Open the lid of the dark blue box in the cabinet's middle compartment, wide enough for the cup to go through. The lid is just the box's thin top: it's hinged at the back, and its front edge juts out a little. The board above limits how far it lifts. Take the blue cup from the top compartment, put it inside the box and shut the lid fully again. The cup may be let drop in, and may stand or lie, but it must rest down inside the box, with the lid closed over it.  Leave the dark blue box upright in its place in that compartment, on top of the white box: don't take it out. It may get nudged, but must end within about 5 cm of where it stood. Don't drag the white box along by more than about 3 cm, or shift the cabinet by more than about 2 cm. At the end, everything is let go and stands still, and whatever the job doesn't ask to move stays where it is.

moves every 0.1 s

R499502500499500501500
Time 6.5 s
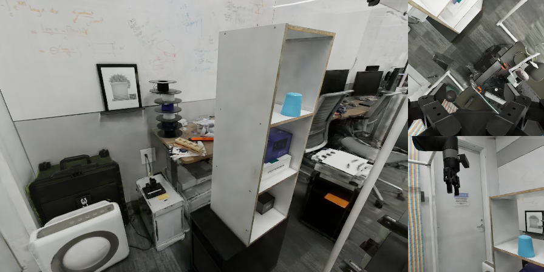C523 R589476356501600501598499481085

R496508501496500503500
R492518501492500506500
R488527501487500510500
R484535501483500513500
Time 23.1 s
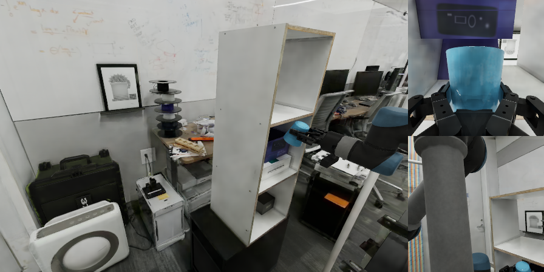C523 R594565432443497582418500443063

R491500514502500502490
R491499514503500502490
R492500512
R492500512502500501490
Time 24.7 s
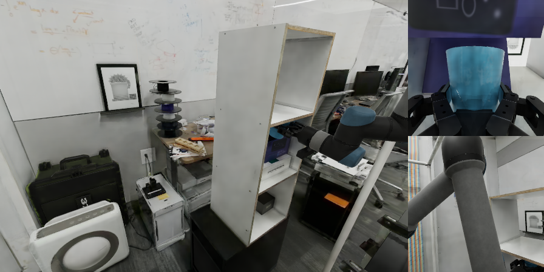C523 R583564449443490582418500443063

R493502510
R492502510
R491502512
R492502510499500500490
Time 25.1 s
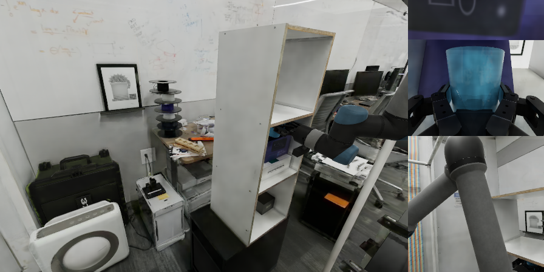C523 R580565453443490582418500443063

R494506509497500498490
R494509508496500497490
R496512507496500497490
R496511506496500497490
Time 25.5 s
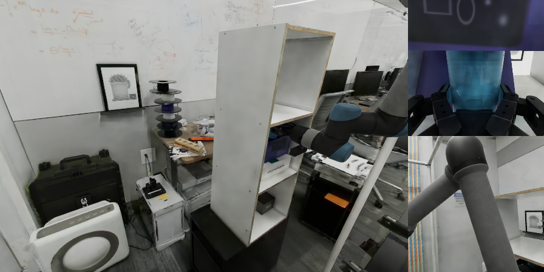C523 R578567455443495582418500443063

R498509503497500498490
R497508503496500497490
R497508504495501496490
R497509504494501496490
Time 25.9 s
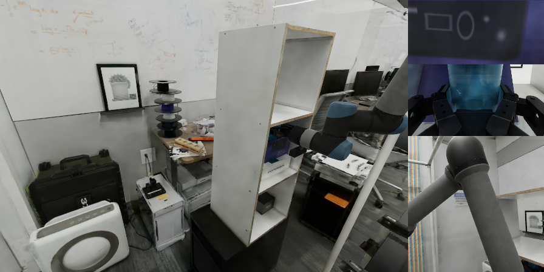C523 R578571456443502582418500443063

R498507504495500496490
R498505504495500496490
R498504505495500496490
R498503504496500497490
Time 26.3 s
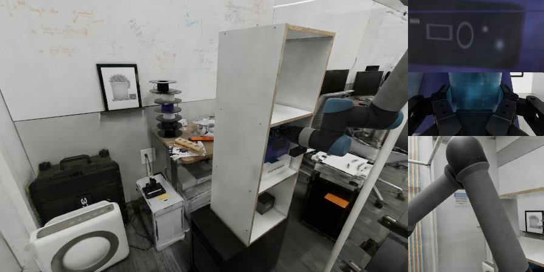C523 R577574457444511582418499443063

R498503504496500497490
R498503503497500497490
R498502503497500497490
R498501503498500498490
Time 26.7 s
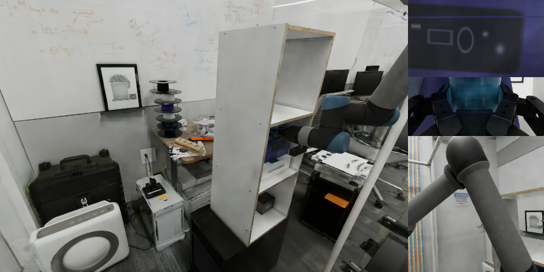C523 R576576458444517581418500443063

R498501503497500498490
R499501503498500498490
R499501503498500498490
R499501503498500498490
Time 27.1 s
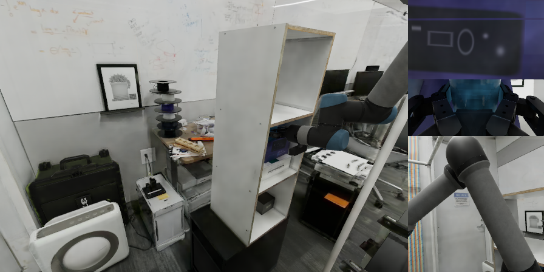C523 R576577458444520581418500443063

R499501503
R499501502498500498490
R499501502
R498501502498500498490
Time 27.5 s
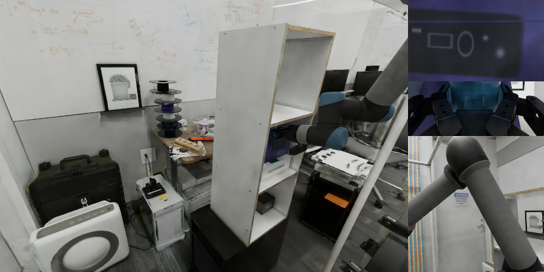C523 R576578459445524580418500443063

R499501503
R498502502498499498490
R499502502
R499502502498500498490
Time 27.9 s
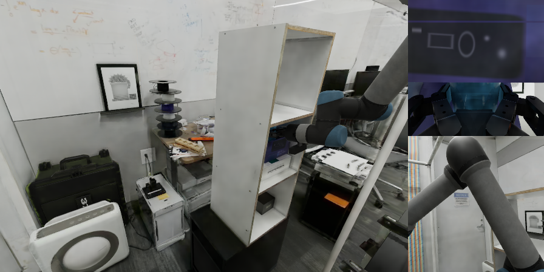C523 R575579459445526579418500443063

R499501501
hold
hold
hold
hold
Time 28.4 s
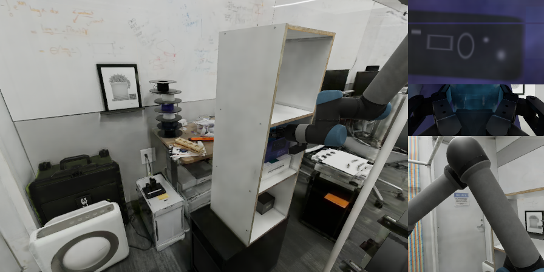C523 R575579459445528579418500443063

R500499501500500500522
R500499501499500500522
R500498501500500500522
R500498500500500500516
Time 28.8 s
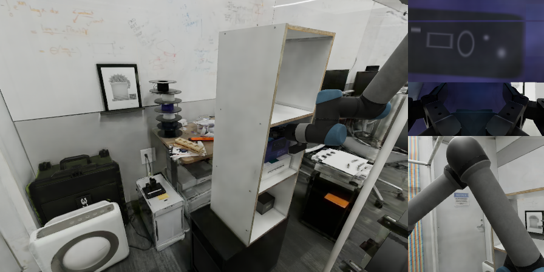C523 R575579459445528579418500443081

R500494498502500502500
R501491496504501504500
R501488495505502506500
R501489494505504507500
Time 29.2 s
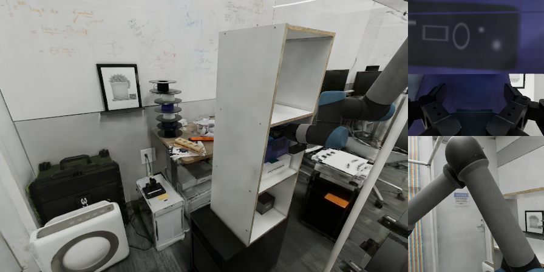C523 R575576458445521581417498444084

R499488492505507509500
R498486489506509511500
R497485487507511513500
R497484486507512514500
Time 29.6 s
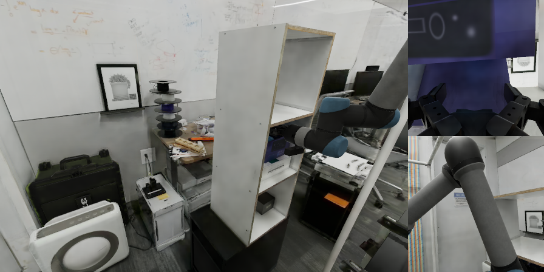C523 R575571454453507588412490454084

R497487488507511512500
R497490489505510510500
R499496493503505506500
R499500496500502503500
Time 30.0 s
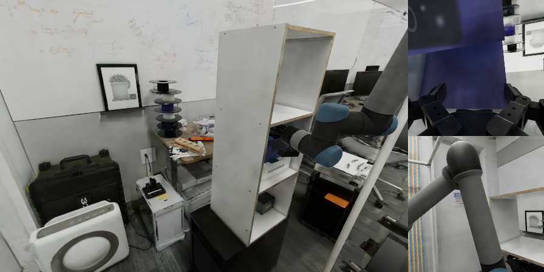C523 R574567451463497593409483463084

R500502499
R500503499
hold
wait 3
R498500497500503502500
